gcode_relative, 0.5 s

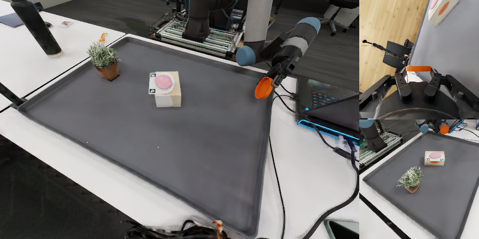R 464 419 98, 91 -22 -35, -41 -29 -87, 68. Camera 921 311 408, -55 -24 -80, -43 90 3

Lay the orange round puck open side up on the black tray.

G91 G1 X66.1 Y-66.8 Z-33.0 A-34.7 B24.0 C-4.0 S50.0
